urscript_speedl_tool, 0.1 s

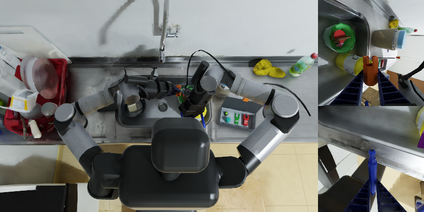R 119 961 258, -35 87 -35, 90 41 14, 13. L 93 953 411, 80 56 24, 55 -83 8, 28. Camera 1218, 0 94 33, 100 0 0

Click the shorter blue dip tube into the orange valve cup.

speedl(in_tool([0.145, -0.105, -0.093, 0.74, 0.12, 0.51]), a=5) # right
rq_move(255) # right
speedl(in_tool([0.000, 0.000, 0.000, 0.00, 0.00, 0.00]), a=5) # left
rq_move(255) # left
